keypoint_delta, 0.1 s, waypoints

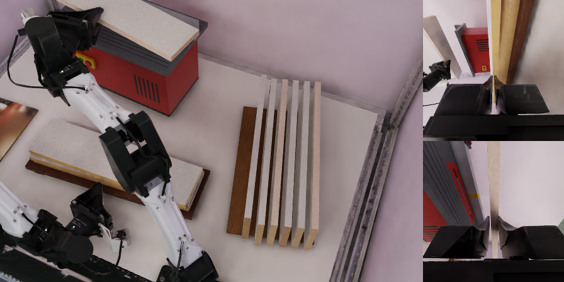R -272 722 870, 16 3 99, 12 -99 1, 15. L -272 997 561, 52 12 85, -4 99 -12, 0. Camera 1073, 0 82 58, 100 0 0

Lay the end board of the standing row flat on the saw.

R491496500499452503497484497 L500500500500501500500501501
